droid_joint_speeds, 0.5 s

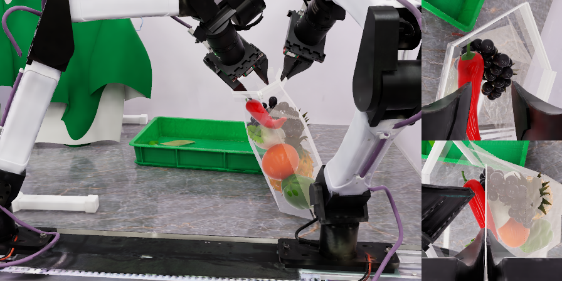R joints 11 56 72 -60 -10 19, 230 -216 281, 67 31 -67, 9 -93 -34, 1. L joints -67 116 117 -53 -32 -91, 263 -154 245, 69 -27 -67, 32 -71 62, 41. Camera -733 -149 489, 93 8 -35, 9 -100 0

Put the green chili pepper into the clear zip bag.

[0.00, 0.00, 0.00, 0.00, 0.00, 0.00, 1.00, 0.07, -0.38, -0.17, -0.21, 0.05, 0.07, 0.51]
